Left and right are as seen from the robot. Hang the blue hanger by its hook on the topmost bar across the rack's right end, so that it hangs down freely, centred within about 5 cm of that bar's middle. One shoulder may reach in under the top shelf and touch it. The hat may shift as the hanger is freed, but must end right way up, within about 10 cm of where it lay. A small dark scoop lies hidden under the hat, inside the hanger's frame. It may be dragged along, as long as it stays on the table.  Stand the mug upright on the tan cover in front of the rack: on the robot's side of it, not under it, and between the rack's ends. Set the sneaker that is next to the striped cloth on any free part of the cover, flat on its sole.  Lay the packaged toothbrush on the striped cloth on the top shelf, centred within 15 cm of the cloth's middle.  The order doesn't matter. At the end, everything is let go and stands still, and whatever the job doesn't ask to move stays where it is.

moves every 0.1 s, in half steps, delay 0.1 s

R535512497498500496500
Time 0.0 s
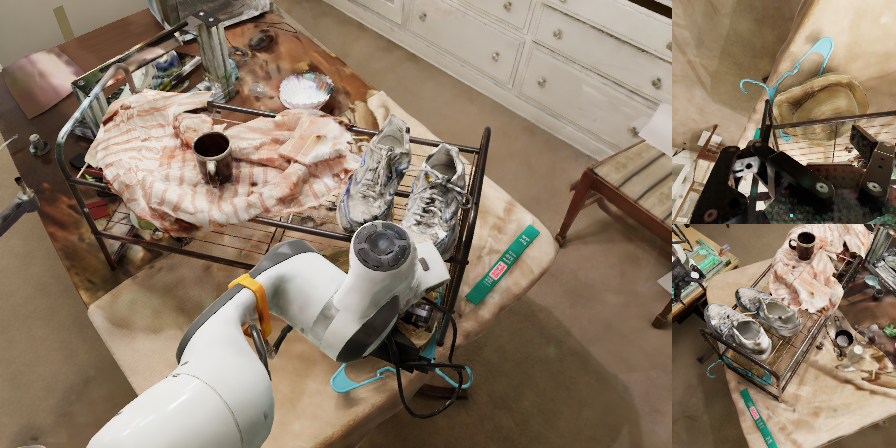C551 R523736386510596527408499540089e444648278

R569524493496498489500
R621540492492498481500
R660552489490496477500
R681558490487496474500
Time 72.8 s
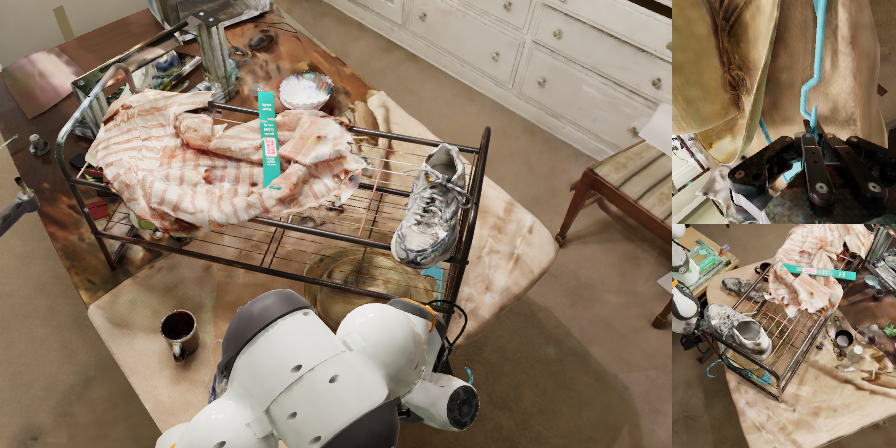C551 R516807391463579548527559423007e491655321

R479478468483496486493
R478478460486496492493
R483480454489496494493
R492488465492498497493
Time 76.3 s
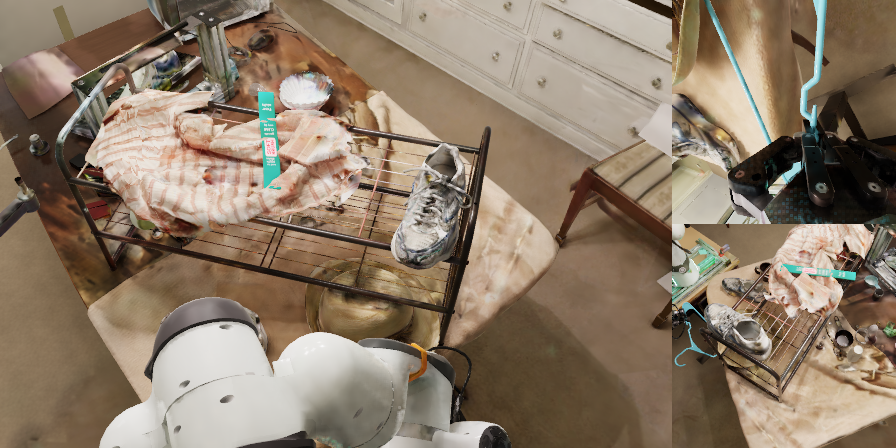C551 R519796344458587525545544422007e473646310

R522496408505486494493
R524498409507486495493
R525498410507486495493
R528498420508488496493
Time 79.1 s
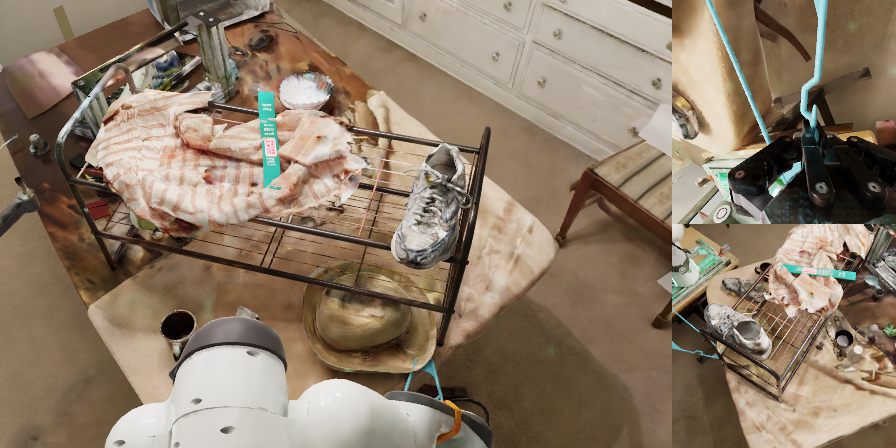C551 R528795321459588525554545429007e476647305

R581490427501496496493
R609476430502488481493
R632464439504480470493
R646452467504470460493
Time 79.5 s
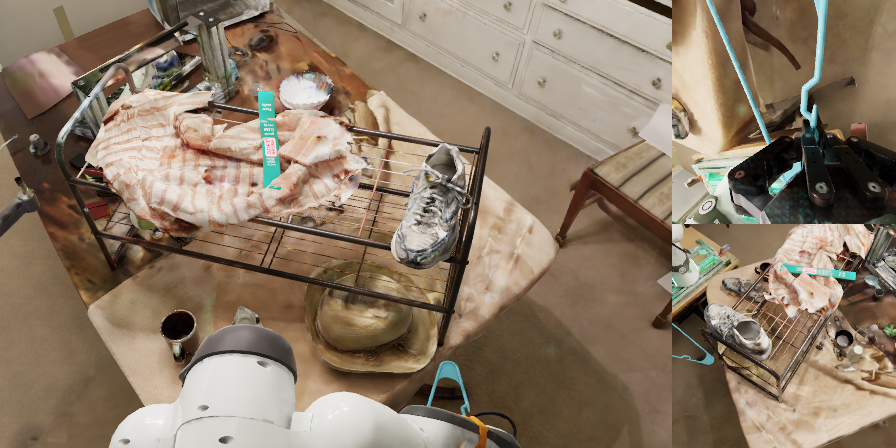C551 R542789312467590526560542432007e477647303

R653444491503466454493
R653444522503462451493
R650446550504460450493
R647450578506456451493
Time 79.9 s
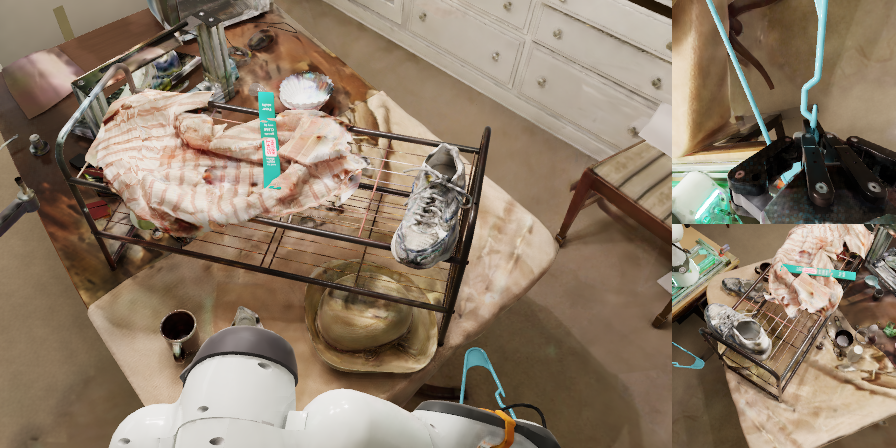C551 R565779313485596525579527445007e477647303

R643452593506456451493
R645456600506456454493
R648460600506456454493
R649464598505456455493
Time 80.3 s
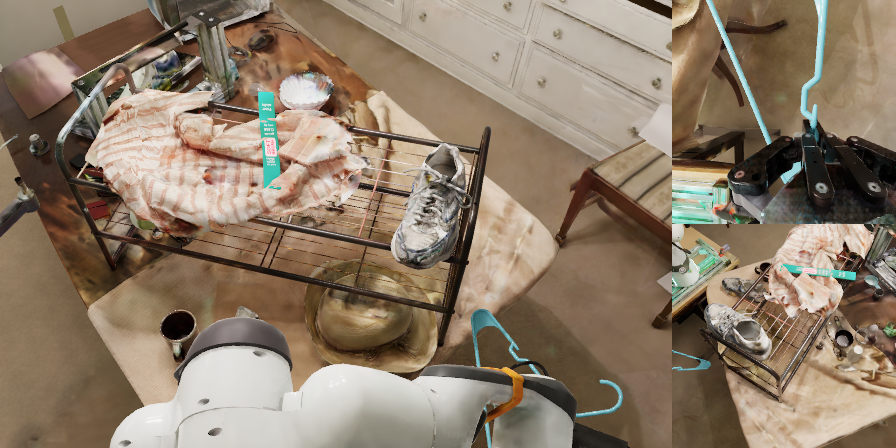C551 R585768328503596528594507467007e479647306

R651468599506456457493
R643468603506456457493
R639468608506454457493
R627466611506454457493
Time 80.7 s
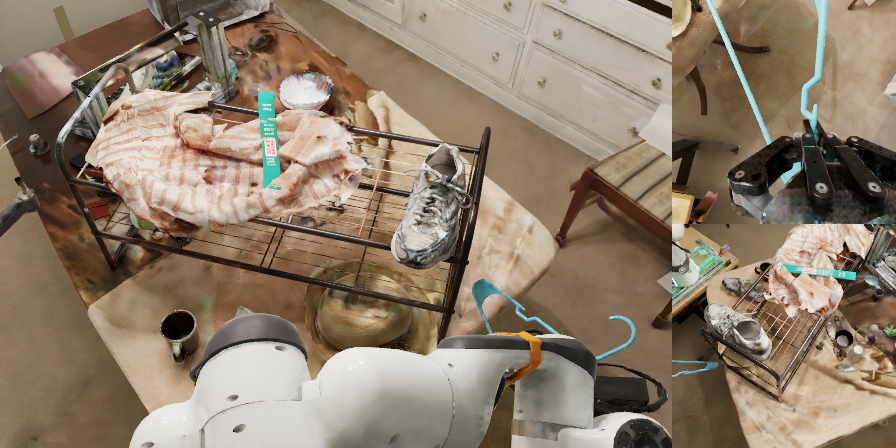C551 R604758343517592534598485490007e484650308

R620464613508456455493
R609460617508456455493
R599460619508456455493
R587458622508456458493
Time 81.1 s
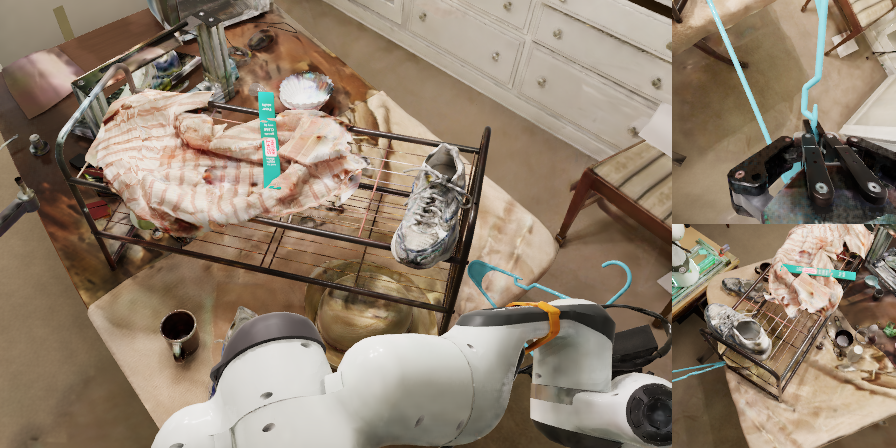C551 R617748361528585544592463512007e490653310

R580456625508456458493
R569456626509456456493
R562454628509456456493
R552454631509456456493
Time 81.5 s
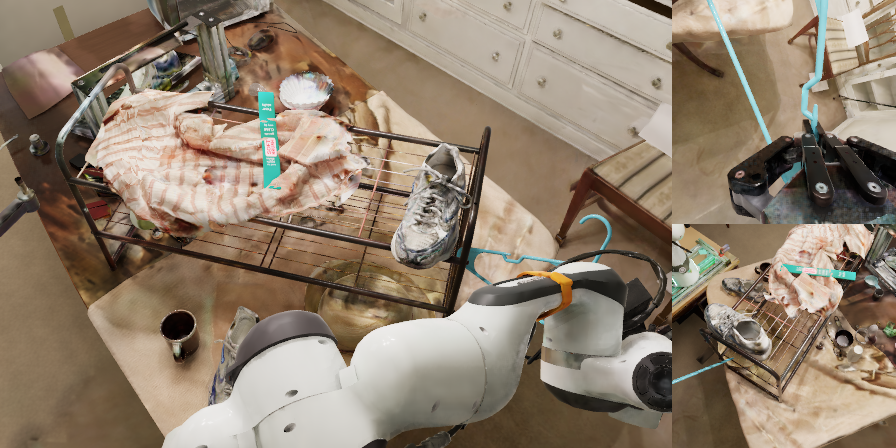C551 R625737380533576557576443531007e494655312

R544454632509456456493
R537452634511458457493
R534452634511458457493
R533452636509458459493
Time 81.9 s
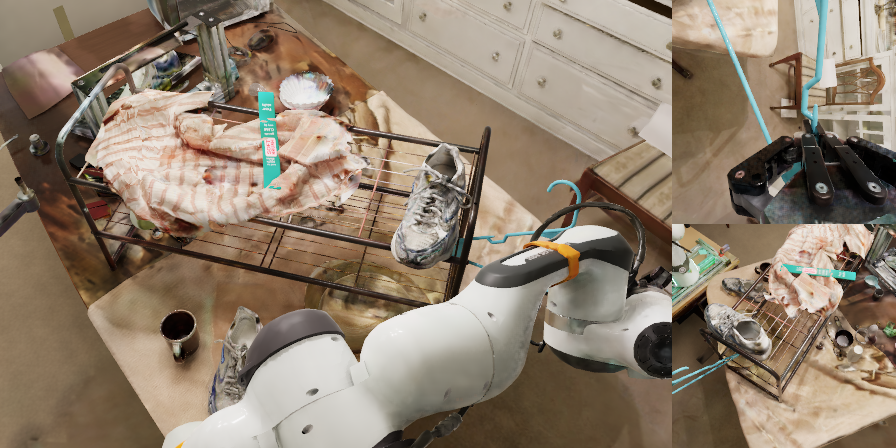C551 R626725401532565569552427544007e498658315

R532452637509456459493
R529454638511456460493
R527454636513456462493
R529466615510464467493
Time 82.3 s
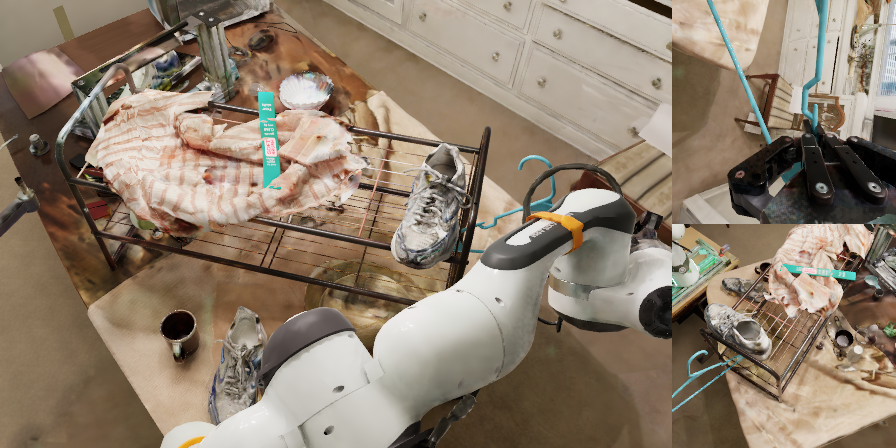C551 R626713421527555579524416550007e504663318

R531478596508470473493
R530500562505482484493
R530518534502492491493
R526530515
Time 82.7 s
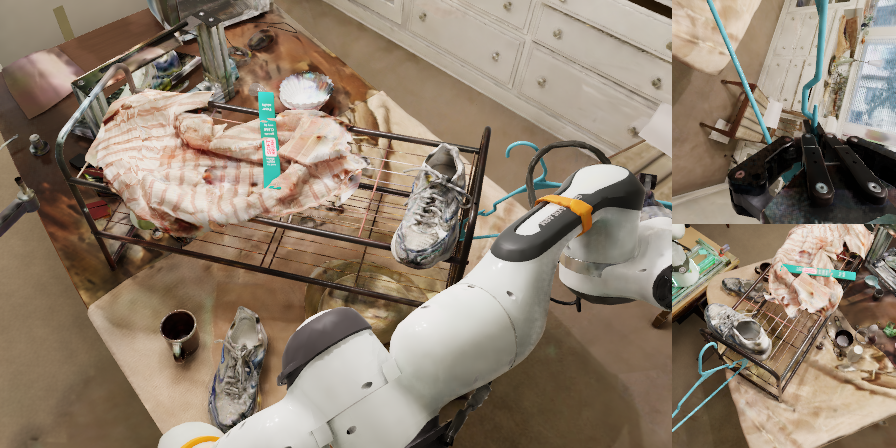C551 R627706432523548585508412547007e508668321

R522534507
R518534506
R515534507
R512530507
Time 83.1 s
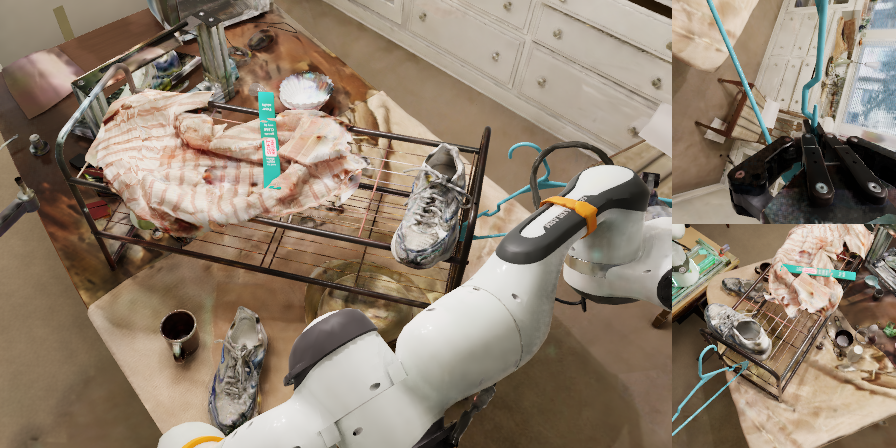C551 R629707432523548585507412547007e510670322

R511522506
R509510502
R506502499
R505496497
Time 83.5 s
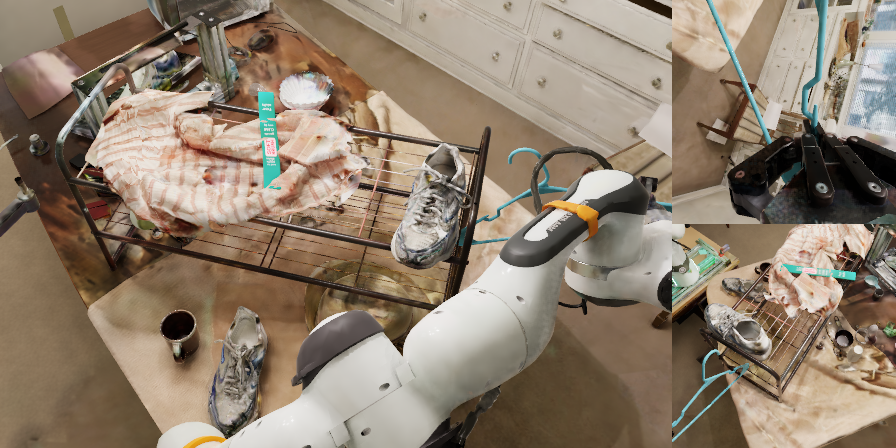C551 R630711433522548585507413548007e512672323

R502496497
hold
hold
hold
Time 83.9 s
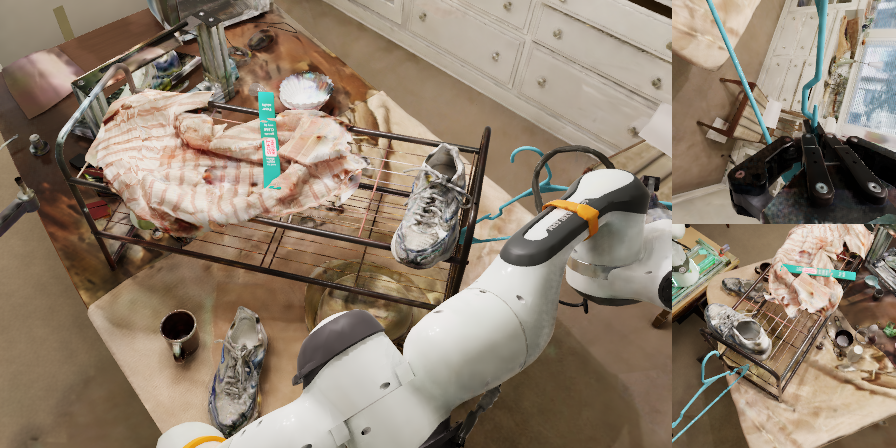C551 R631710433523548585507413548007e512672323

R497500498
R495500496
R495500496
R495502496
R475512503
R453522511
R432534518
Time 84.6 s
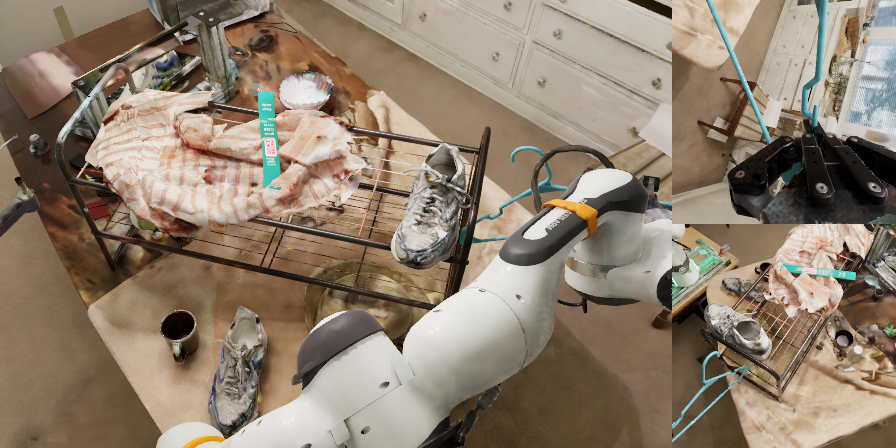C551 R630711434523549584508413548007e511671323

R417540521500498503493
R421550516501498506493
R430554508503498510493
R445558502504498511493
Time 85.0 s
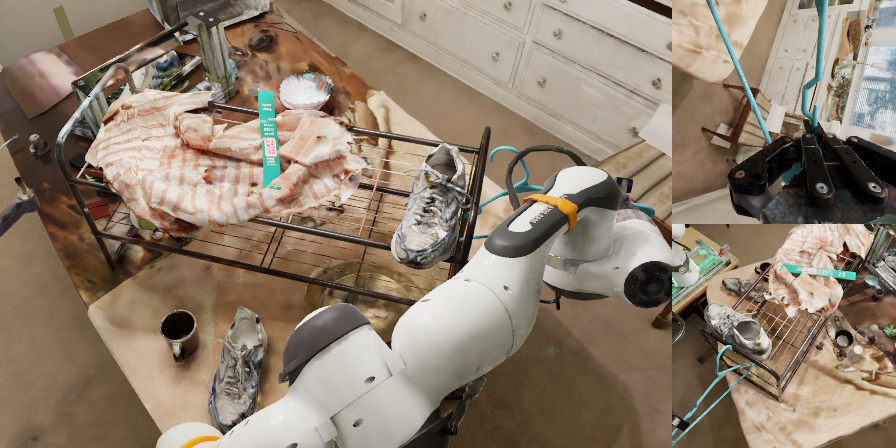C551 R620718438522549584511413548007e508668323

R456558498504498514493
R462556496508498516493
R466554498509498517493
R466552504511496519493
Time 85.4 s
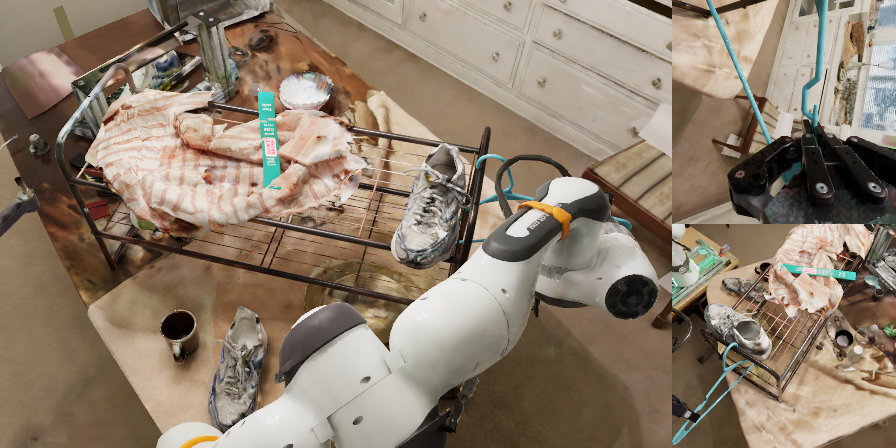C551 R615727438518550585519414547007e508668323

R465554508509496520493
R467554512511494521493
R467552512513494523493
R469546514513496523493
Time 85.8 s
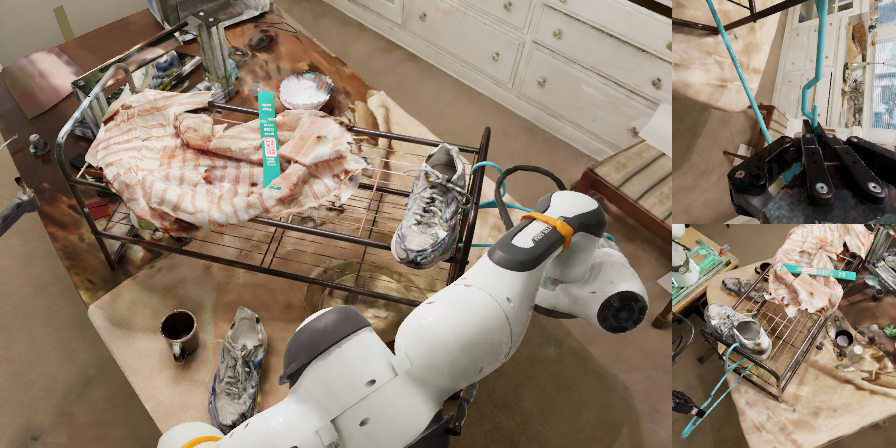C551 R612737438514550585527415546007e509669322

R470542512514496524493
R469534514514496521493
R470530512514496521493
R471530510512496520493
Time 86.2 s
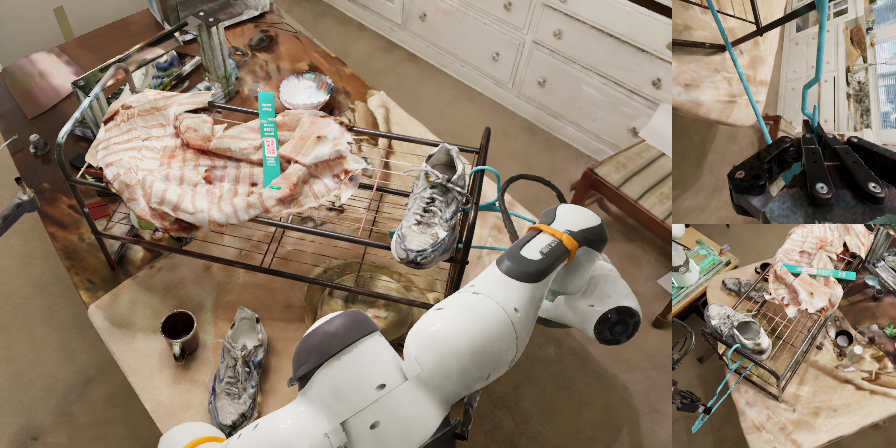C551 R608743439509548587536417543007e511671322

R471530510511496519493
R478522508510498513493
R485514506508498509493
R490506503506498505493
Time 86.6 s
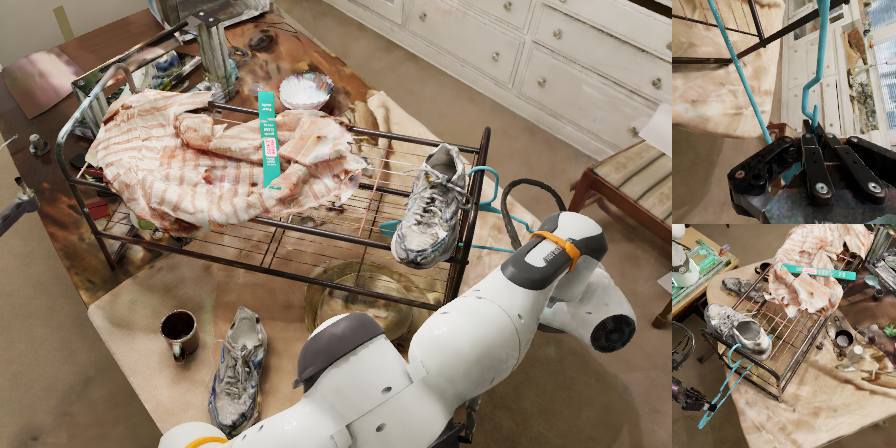C551 R605747440505547588541419541007e512672322

R494502501508498503493
R494502501508498503493
R494502501508498503493
R496500502506498502493
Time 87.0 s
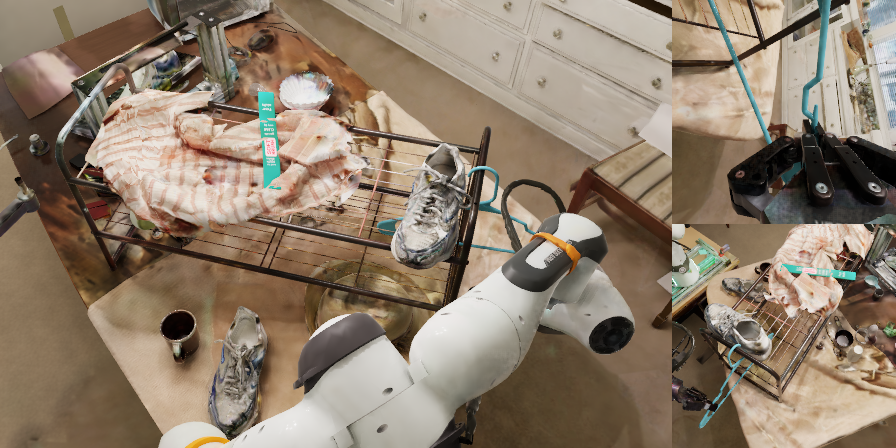C551 R605747440505546589543419540007e512673322

R498498503
R499496502
R500496503
R500496503
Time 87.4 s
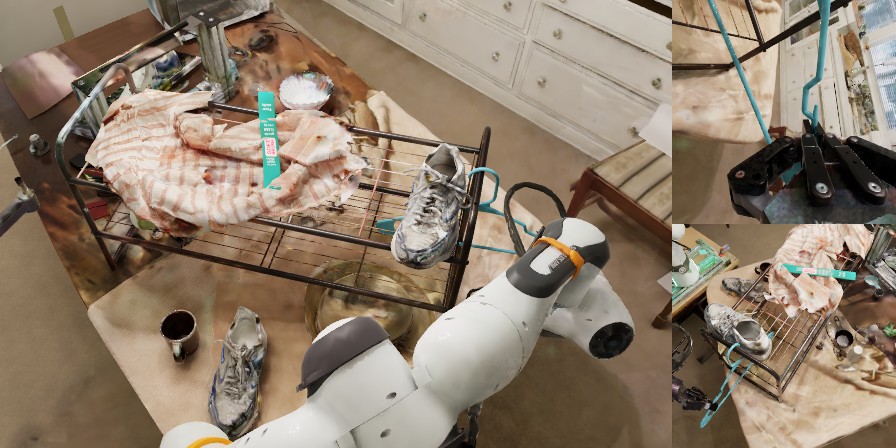C551 R605747440504545589543418539007e513673321

R500496503
R500496503
R500496503500498500533
R500496503500498500533
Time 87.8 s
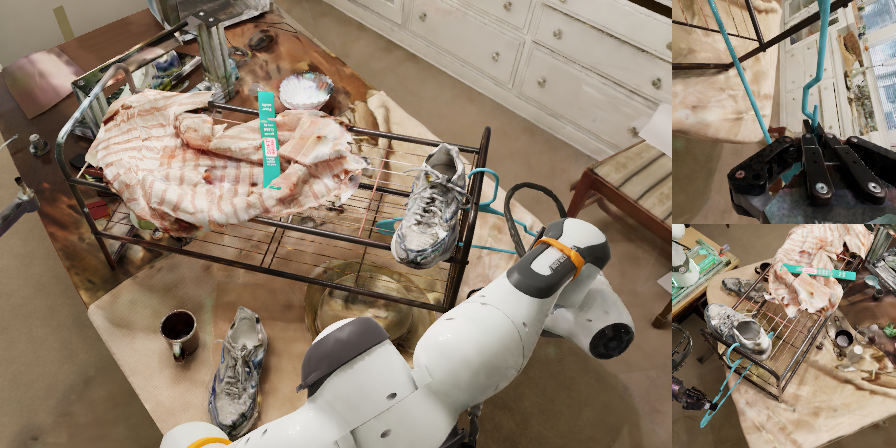C551 R605747440504545589543418539008e513673321

R502498501500500500532
R503498500500500500523
R503498500500500500514
R503498500500500500506
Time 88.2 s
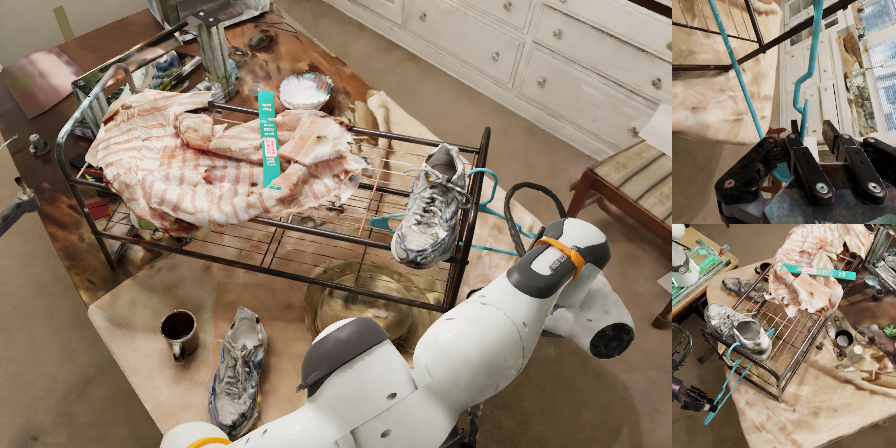C551 R605747440503544590542418539040e513673321

hold
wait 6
R496508502
R490512503502502504500
R488504483
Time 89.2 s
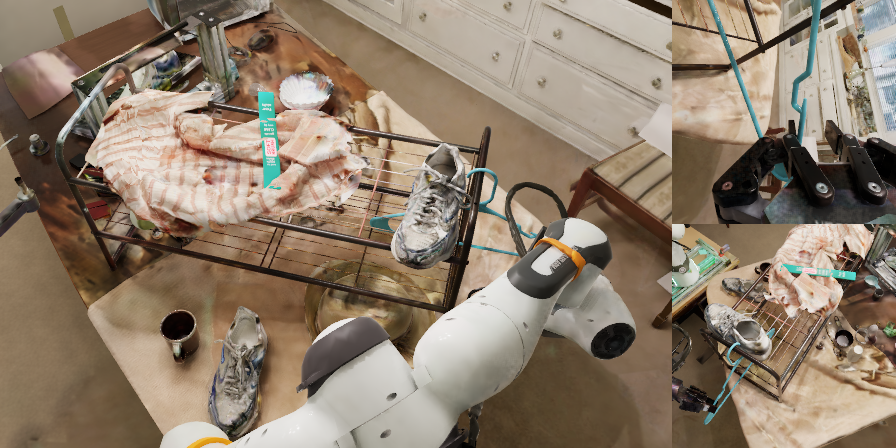C551 R605747440503544590543418539040e513673320

R484496462503502505500
R484480436
R483468415
R480456403
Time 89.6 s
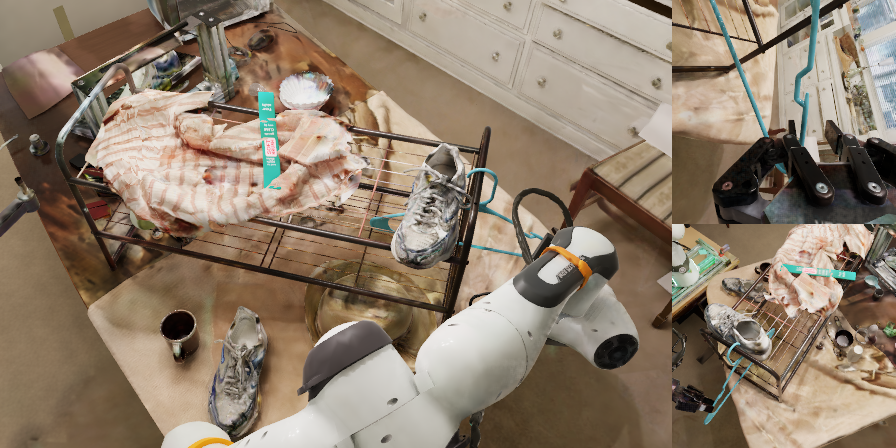C551 R606746435503542591545418536040e512671318

R474452400
R468458411
R467468423
R467484448
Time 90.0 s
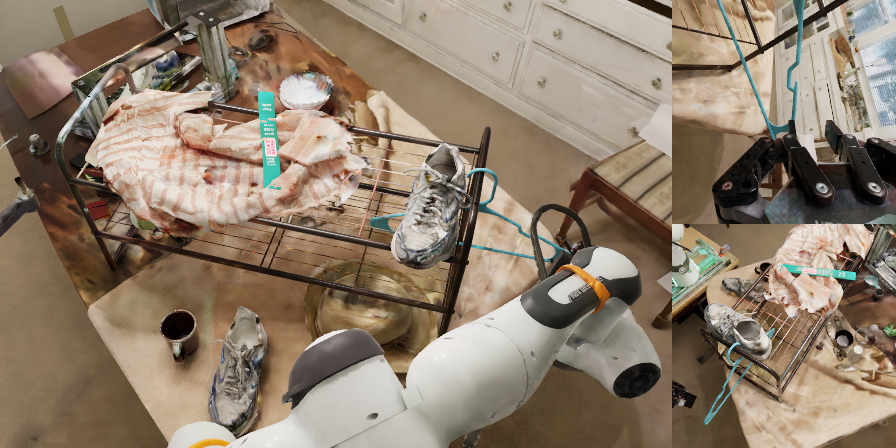C551 R606739422502541591545418536040e508666313

R471496469
R474502485
R476504491
R479504494
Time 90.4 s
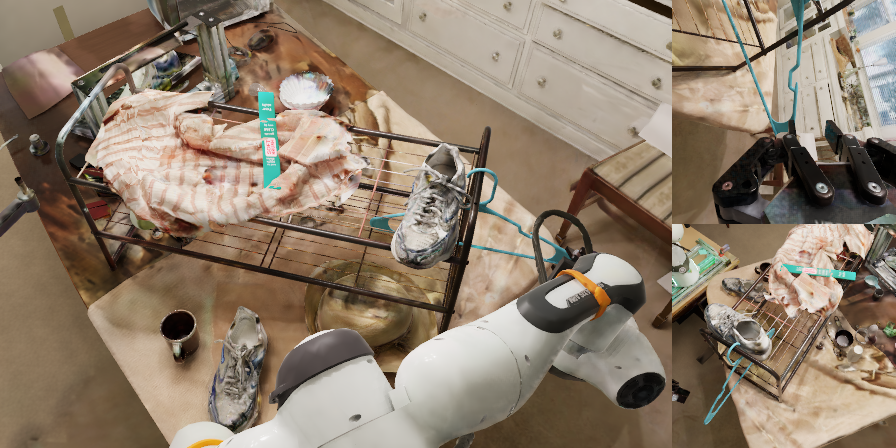C551 R605738419502542591545419536040e505663311

R482502494
R485502493
R491500493
R497500495
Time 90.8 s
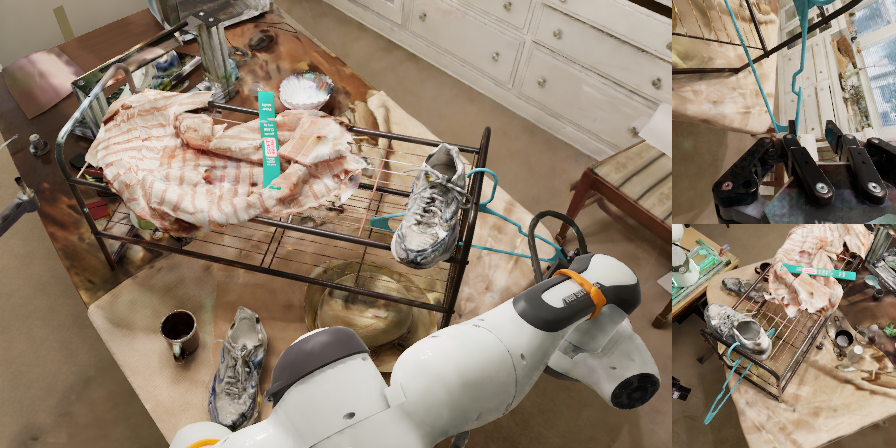C551 R602738418502542591545419537040e504662311

hold
hold
R504502501
R504502501
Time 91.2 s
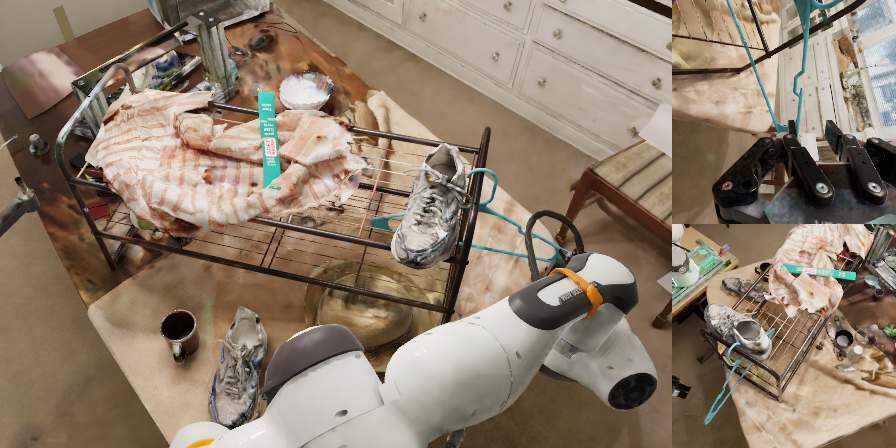C551 R602738418503543590545419537040e503661311

R506502502
R505502504
R505502504
R503502502
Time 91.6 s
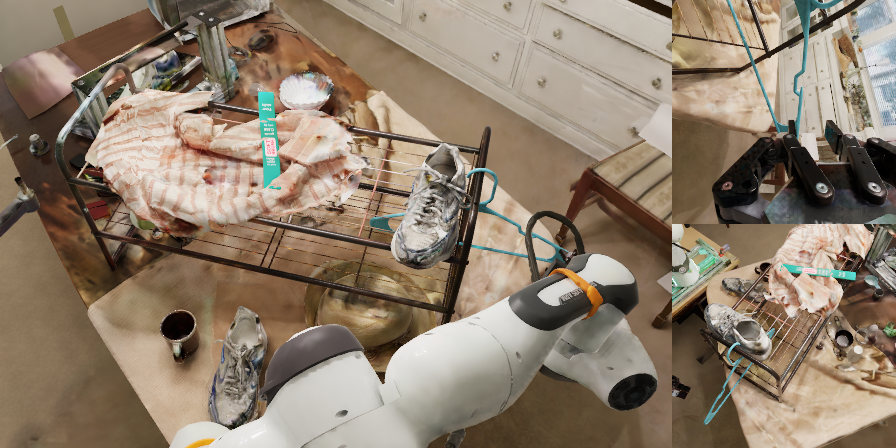C551 R602738418503543590545419537040e503661311

R502502504
R502500504
R502500504
R502500504
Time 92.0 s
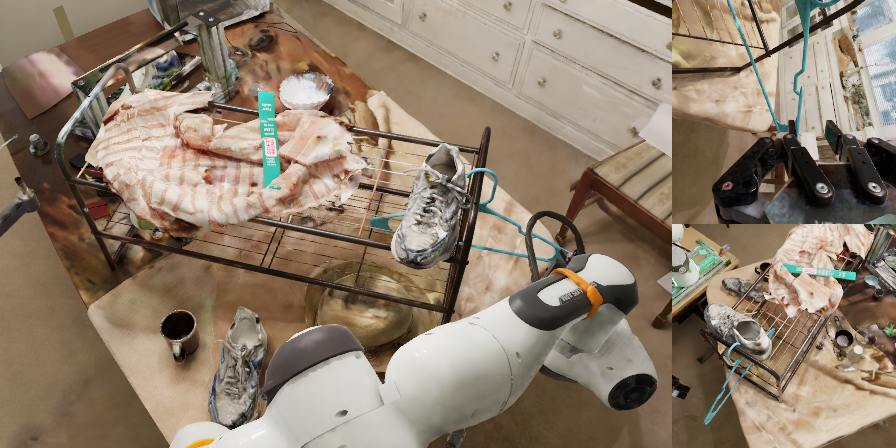C551 R602738418503543590545419537040e503661311

R502500504
R502500504
R502500504
hold
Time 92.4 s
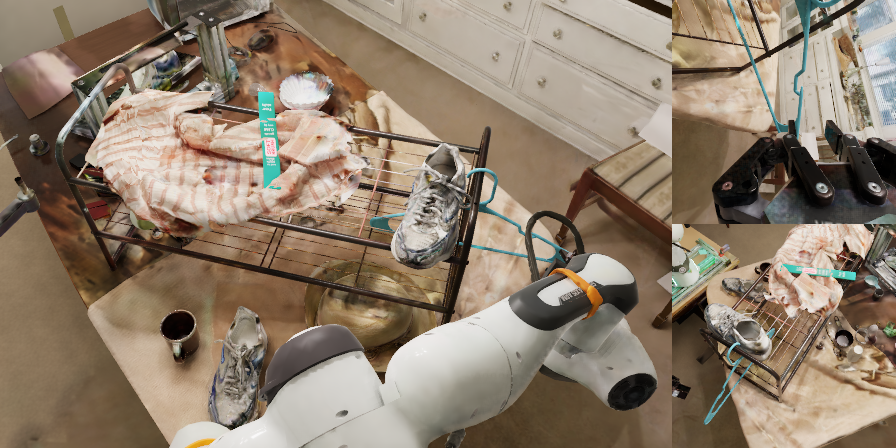C551 R602738418503543590545419537040e503661311

hold
hold
R504498501
R504498501
done
